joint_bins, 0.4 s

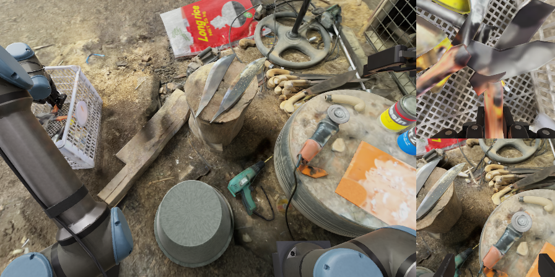R joints -73 -54 -111 -78 83 16, 370 -391 643, 48 0 -88, -2 -100 0, 87. L joints -57 -141 -85 -40 98 -139, 654 636 111, -5 17 -98, 15 97 16, 20. Camera 62 -33 982, 44 -1 -90, -1 -100 1

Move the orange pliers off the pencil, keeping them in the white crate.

128 128 128 128 128 128 255 132 119 156 76 108 61 1
